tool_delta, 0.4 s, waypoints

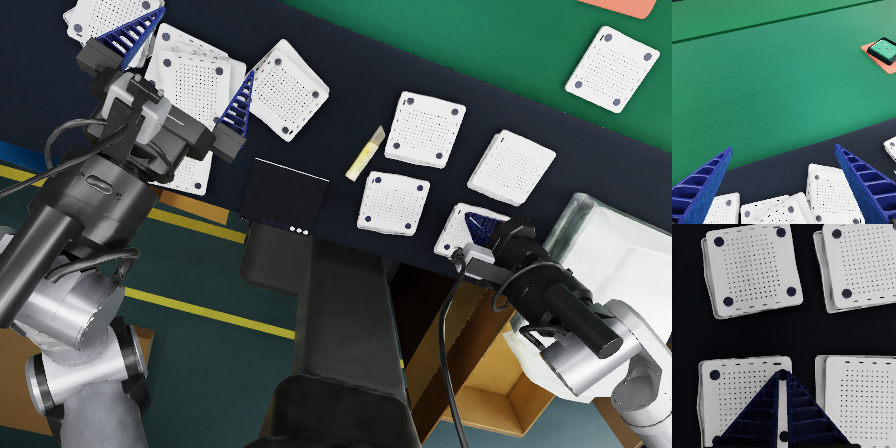R 231 712 -371, -41 90 16, 34 -1 94, 10. L -133 522 -72, 47 60 65, 81 0 -59, 103. Camera 751, 0 88 -47, 100 -1 0

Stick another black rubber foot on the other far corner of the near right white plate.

R496497510500500500490
